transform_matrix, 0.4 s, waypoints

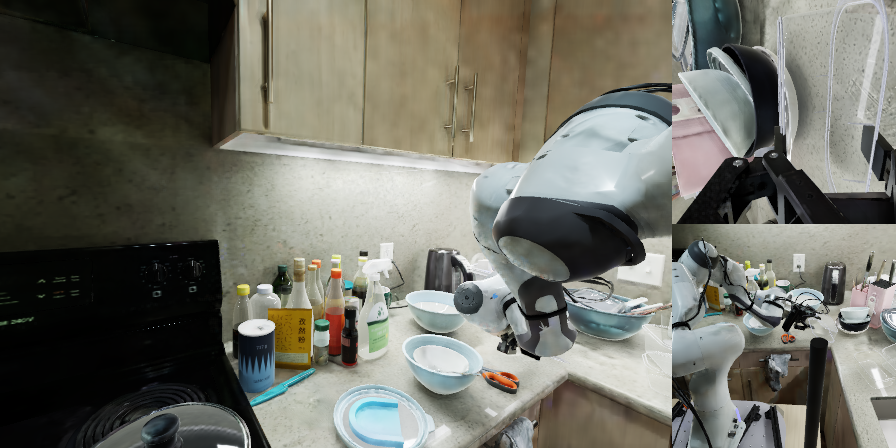R 590 -363 79, 13 -87 -48, -9 47 -88, 58. Camera 135 470 459, 88 -46 -10, -46 -89 2
matrix: -0.988 -0.087 0.131 0.590 -0.156 0.468 -0.870 -0.363 0.015 -0.879 -0.476 0.079; gripper: 0.058

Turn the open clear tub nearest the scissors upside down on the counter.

matrix: -0.981 -0.077 0.180 0.606 -0.196 0.382 -0.903 -0.358 0.001 -0.921 -0.389 0.072; gripper: 0.018
